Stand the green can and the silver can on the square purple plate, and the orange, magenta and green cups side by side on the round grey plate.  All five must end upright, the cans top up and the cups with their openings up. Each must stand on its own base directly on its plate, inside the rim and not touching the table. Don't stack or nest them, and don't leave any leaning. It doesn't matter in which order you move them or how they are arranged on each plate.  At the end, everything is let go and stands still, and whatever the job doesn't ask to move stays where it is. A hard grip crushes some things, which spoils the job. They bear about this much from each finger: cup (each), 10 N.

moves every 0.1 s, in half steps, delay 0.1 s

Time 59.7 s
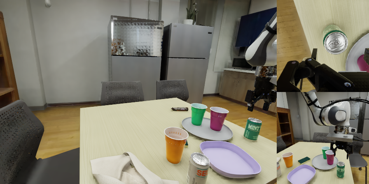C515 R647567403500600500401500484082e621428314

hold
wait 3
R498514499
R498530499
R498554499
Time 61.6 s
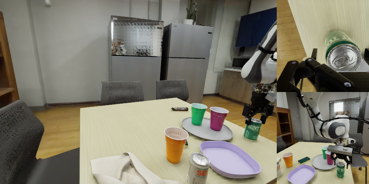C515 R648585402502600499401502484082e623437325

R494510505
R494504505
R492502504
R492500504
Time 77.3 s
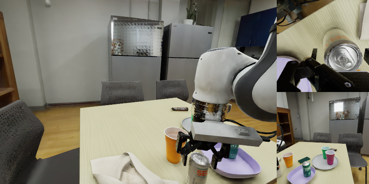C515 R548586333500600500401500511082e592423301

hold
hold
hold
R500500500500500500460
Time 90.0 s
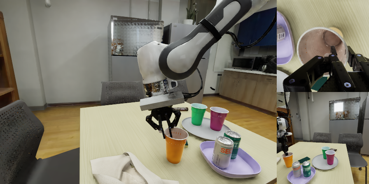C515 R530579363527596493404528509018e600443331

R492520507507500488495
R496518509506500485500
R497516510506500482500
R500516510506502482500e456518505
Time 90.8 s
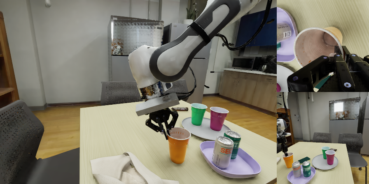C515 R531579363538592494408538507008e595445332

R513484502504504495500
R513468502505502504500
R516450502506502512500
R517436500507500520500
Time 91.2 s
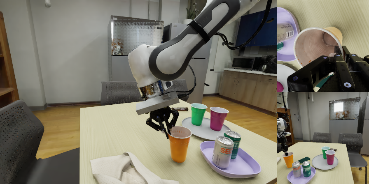C515 R531578363538592494408539509008e595444331

R520432497508500526500
R521450496507498520500
R520472493507498510500
R514490491506498505500
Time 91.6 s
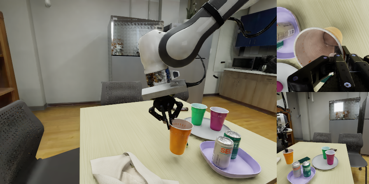C515 R532569364528596494405529510008e602437325

R506500489505498504500
R502502491
R502502494
R504500498
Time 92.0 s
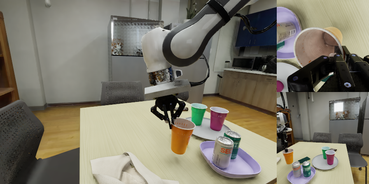C515 R533568363527596496404528509008e603435323

R504498501
R503496502
hold
hold
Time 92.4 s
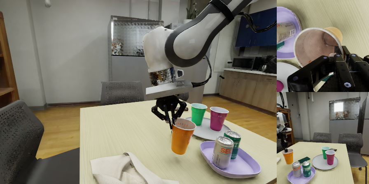C515 R534568363527596497404527509008e603434322

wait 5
R497504500
R497504500
R497502500
R496502499
R496502499
R496502499
R496502499
R496502499
R496502499
R507486510
R519468522
R539462544
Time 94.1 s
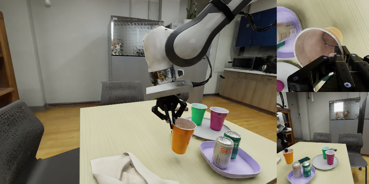C515 R534568363526596497404527510008e603433321

R561460561500500497500
R575462569
R581470571500498493500
R584476571500498493500
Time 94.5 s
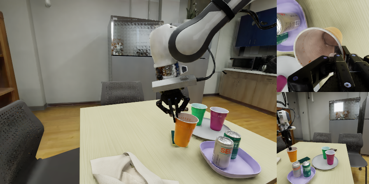C515 R540565371525597497404525511008e606432321

R584482571500498493500e514492491
R569484555500498493500e507492490
R568486556500496493500
R568488556500496493500
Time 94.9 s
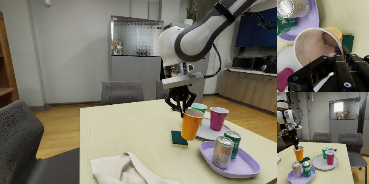C515 R550564381526596496404526511008e609432321

R573490565500496493500
R565490554500498493500
R567496558500498493500
R569502562500496493500
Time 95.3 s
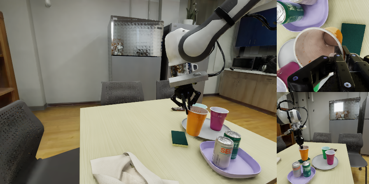C515 R558564389527596496404527511008e610433322

R575508569500496493500
R564510558499496494500
R564516561498496493500
R566522565498496493500
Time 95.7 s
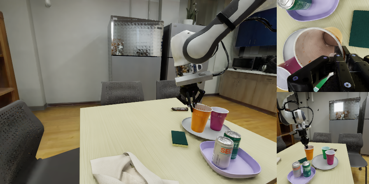C515 R566565397528596497405528512008e612434323

R569524567498496493500e515532534
R561522559498496493500e511528528
R549530547499496494500
R532534537499496494500
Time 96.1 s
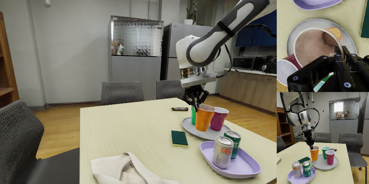C515 R575568405528596496405529512008e615438327

R521536528501494496500
R515536526501494496500
R514532525501494496500
R515528524502494494500
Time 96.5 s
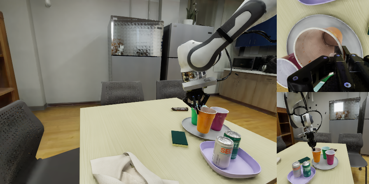C515 R578572407529596495405529511008e615441330

R513524522504496495500
R512516521504496495500
R510516517
R508518516
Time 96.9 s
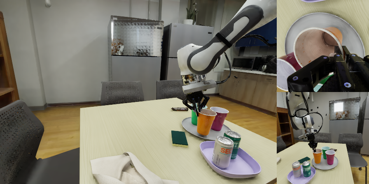C515 R579575408530595495405530511008e615443332

R506518515
R508516513
R508512513
R508508513
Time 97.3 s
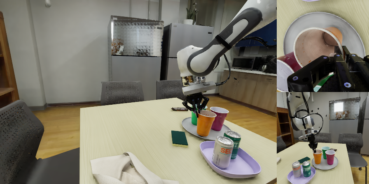C515 R579577409530595495405530510008e615444333

R508504513
R508504513
R504504511
R502504507
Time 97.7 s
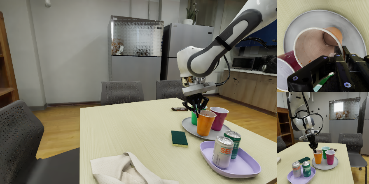C515 R579577410531595496405531510008e615445333

hold
hold
hold
hold
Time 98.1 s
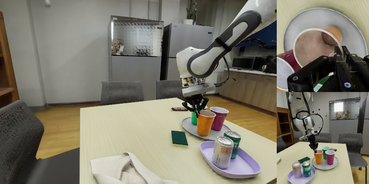C515 R579578411531595497406531510008e615445334

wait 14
R502498497500500500536
R501498498500500500536
R501500498500500500533
R501498498500500500524
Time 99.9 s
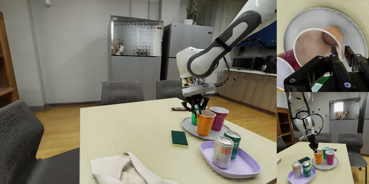C515 R579578411531595497406531510024e615445334

R501498498500500500515
R501500498500500500507
hold
hold
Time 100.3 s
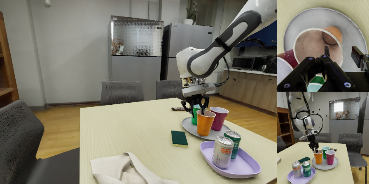C515 R579578411531595497406531510044e615445334

R494476498
R488452499
R480410500
R471374498
R474356498
R480354497
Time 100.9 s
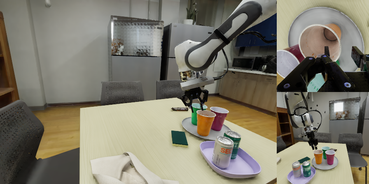C515 R577568411533595498406533511044e614441330

R491384496496498505500
R496414495495498504500
R500454493494498505500e495478476
R499480494494498505500e497490488
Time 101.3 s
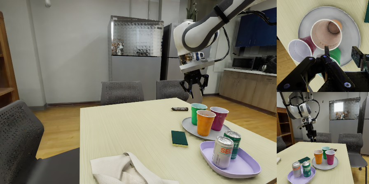C515 R575550411534594499406533512044e612434323

R498494496495498506500
R498500496495498506500
R495500496496498505500
R495498496496496505500
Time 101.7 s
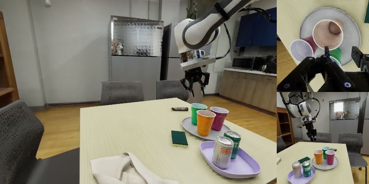C515 R576549411533594498406533511044e612433322

R496498499
R497498500
R498498503
R498498503
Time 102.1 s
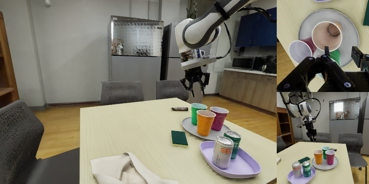C515 R575549410531595496406532510044e612433322

R498500503
hold
hold
hold
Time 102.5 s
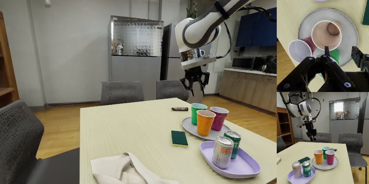C515 R575548411531595497405531509044e612433321

hold
hold
hold
hold
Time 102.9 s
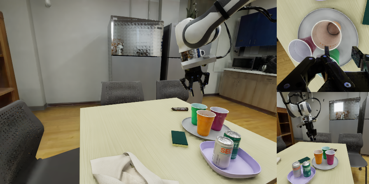C515 R575548411531595497405531509044e612433321

hold
hold
hold
hold
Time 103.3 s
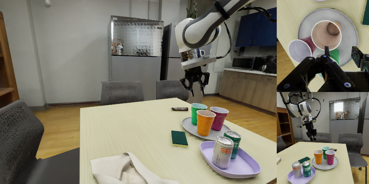C515 R575549411531595497405531509044e612433321

hold
hold
hold
hold
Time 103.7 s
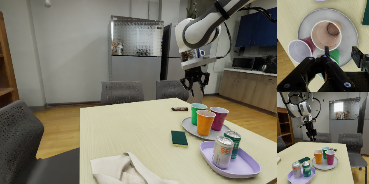C515 R575549411531595497405531509044e612433321

done
